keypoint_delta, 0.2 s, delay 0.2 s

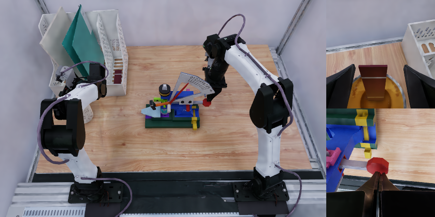R 178 774 538, -14 99 -1, 99 14 -1, 0. L -404 780 552, -95 25 18, 18 -2 98, 69. Camera 920, -1 85 53, 100 1 0

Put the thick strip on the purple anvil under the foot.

L497501494498501494500499503
